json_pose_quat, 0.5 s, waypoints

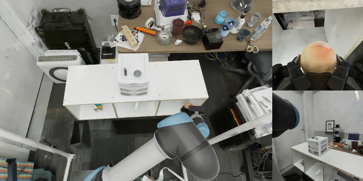R 582 -446 193, 73 -5 -68, -7 -100 0, 68. Camera 158 -86 1303, 45 0 -89, -1 -100 0
{"arm": {"position": [0.582, -0.446, 0.193], "rotation": [0.015, 0.917, -0.033, 0.398], "gripper": 0.068}}

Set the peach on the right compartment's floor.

{"arm": {"position": [0.631, -0.398, 0.058], "rotation": [-0.007, 0.914, 0.023, 0.406], "gripper": 0.028}}
